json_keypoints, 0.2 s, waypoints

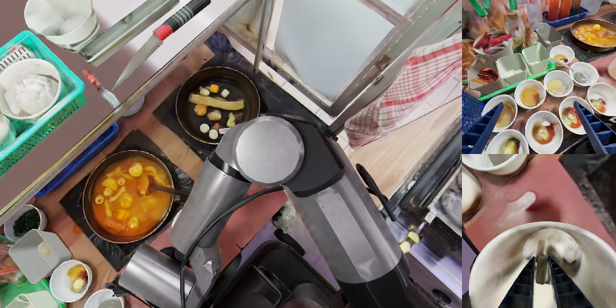R 255 44 23, 3 26 -97, 79 -59 -14, 18. L 244 403 179, 73 -34 -59, -42 -91 0, 101. Camera 245 -159 721, 16 -17 -97, -72 -69 0
{"right": {"points": [251.5, 13.1, 139.3, 239.4, 55.6, 26.1, 269.7, 32.9, 20.8]}, "left": {"points": [155.4, 443.9, 248.9, 218.0, 348.1, 178.4, 269.2, 457.8, 178.8]}}

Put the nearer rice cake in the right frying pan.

{"right": {"points": [250.9, 13.1, 137.2, 243.5, 52.3, 23.2, 265.0, 36.2, 19.5]}}
